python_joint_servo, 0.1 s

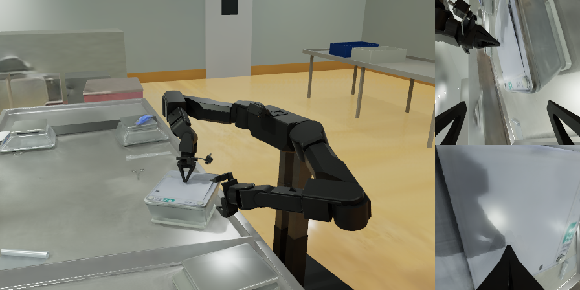R joints -95 47 98 -120 -41 53 45, 459 -133 146, 26 28 -92, 62 68 38, 0. L joints 63 -65 -80 123 -23 -10 20, 450 105 184, 21 -93 -29, -6 29 -96, 99. Torso joints 120. Base. Camera 1086 1241 843, -46 -82 -34, -87 49 0
right.servo_j([-1.652, 0.824, 1.710, -2.101, -0.718, 0.919, 0.786])
right.gripper.move(0.000)
left.servo_j([1.099, -1.138, -1.393, 2.151, -0.403, -0.177, 0.343])
left.gripper.move(0.099)
torso.move(0.120)
base.move(0.000, 0.000, 0.000)

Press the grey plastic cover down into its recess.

right.servo_j([-1.630, 0.834, 1.710, -2.114, -0.693, 0.908, 0.786])
left.gripper.move(0.100)
